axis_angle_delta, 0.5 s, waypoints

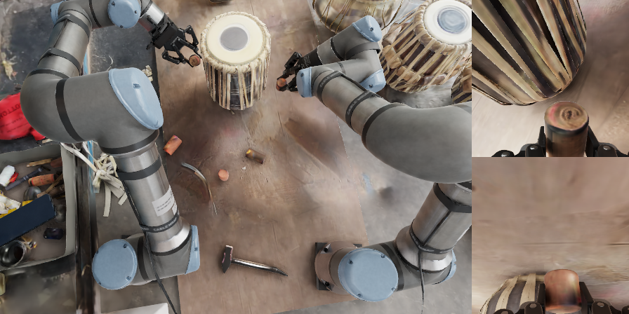R 576 -127 75, -11 63 -77, -98 -18 -1, 35. L 657 172 79, -29 -62 -73, -58 72 -39, 39. Camera 74 0 989, 26 2 -97, 3 -100 -1

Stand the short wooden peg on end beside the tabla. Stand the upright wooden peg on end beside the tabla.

right position: 8.8 3.3 -4.4; rotation: 0.13 0.05 -0.99 15.0; gripper: 0.0
left position: 6.7 -8.7 -2.2; rotation: -0.21 0.81 0.55 41.6; gripper: 0.0
